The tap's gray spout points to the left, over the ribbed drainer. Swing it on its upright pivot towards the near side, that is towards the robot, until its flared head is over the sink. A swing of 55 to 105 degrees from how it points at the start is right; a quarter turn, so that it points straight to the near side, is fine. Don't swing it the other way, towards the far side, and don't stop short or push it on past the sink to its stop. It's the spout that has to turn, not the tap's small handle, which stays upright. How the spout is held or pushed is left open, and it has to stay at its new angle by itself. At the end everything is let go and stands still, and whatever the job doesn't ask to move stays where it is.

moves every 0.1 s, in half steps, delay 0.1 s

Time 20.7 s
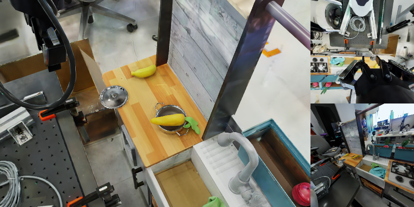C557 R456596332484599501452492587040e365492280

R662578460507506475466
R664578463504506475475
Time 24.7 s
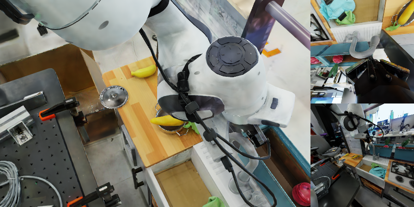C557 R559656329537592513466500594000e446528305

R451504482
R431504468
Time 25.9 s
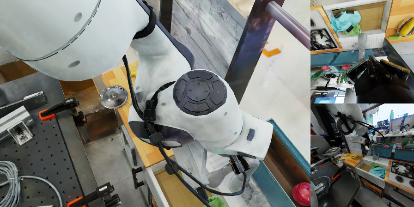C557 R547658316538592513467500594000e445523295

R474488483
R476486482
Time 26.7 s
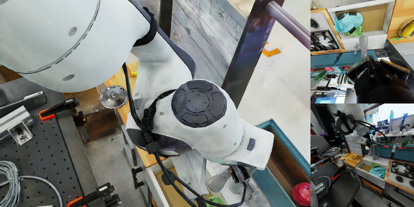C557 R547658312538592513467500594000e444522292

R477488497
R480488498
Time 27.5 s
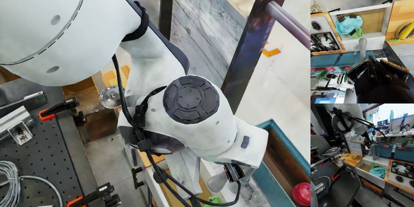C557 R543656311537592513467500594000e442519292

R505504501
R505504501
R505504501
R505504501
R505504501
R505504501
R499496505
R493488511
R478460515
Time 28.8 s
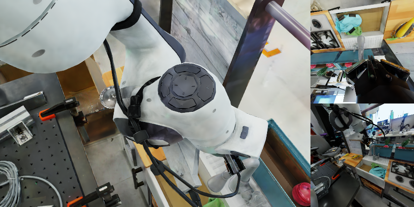C557 R542650314538591514466500594007e438515293

R438418497499502505540
R449446492499504505540
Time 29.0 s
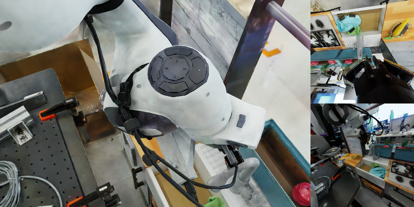C557 R540643315539591514466501594025e433511293

R460470491499504505540
R469488495500504504540
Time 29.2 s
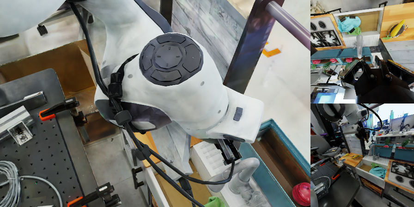C557 R537639314539591513466501594044e430508294

R475496496500502504537
R480496498500502504528
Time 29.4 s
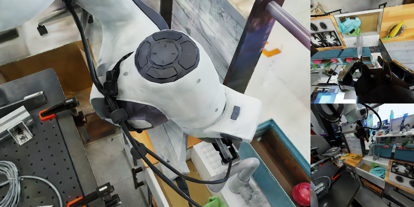C557 R536639314539591513466501594062e429507294

R483494498500502504519
R485492497500502504510
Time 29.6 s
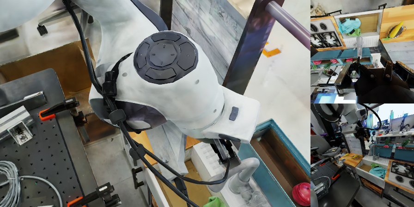C557 R536639314538592513466501594080e428507294

R490492499
R493494500
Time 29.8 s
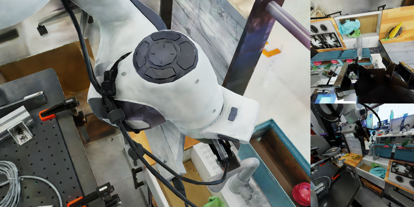C557 R535639314537592513467500594085e428506294

R496496500
hold
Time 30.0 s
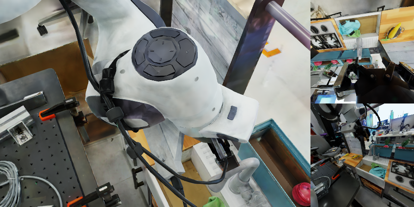C557 R534638314537592513467500594085e427505294

hold
R502504499
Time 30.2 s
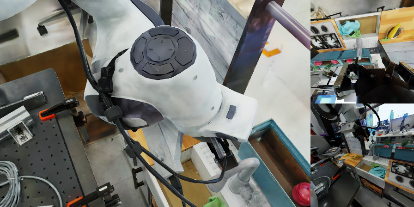C557 R534638314537592513467500594085e426505294

R504504500
R504502500
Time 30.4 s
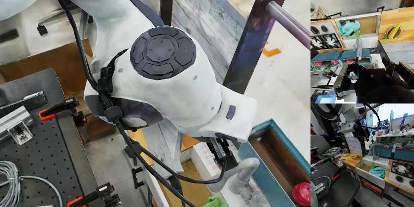C557 R533638314537592513467500594085e426505294

R504502500
R504502500
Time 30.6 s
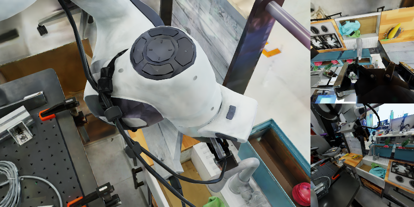C557 R533638314537592513467500594085e426505294

R503502501
R503502501
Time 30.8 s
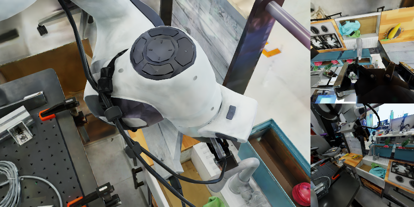C557 R533638314537592513467500594085e426505294

R503502501
R504502500
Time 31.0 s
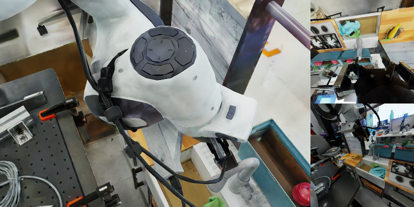C557 R533638314537592513467500594085e426505294

R504502500
R504502500
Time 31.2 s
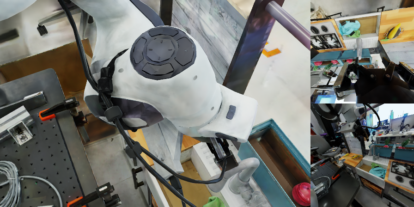C557 R533638314537592513467500594085e426505294

R504502500
R503502501
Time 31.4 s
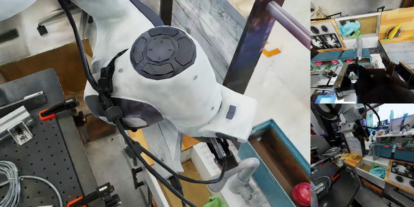C557 R533638314537592513467500594085e426505294

R503502501
R504502500
R504502500
R504502500
done
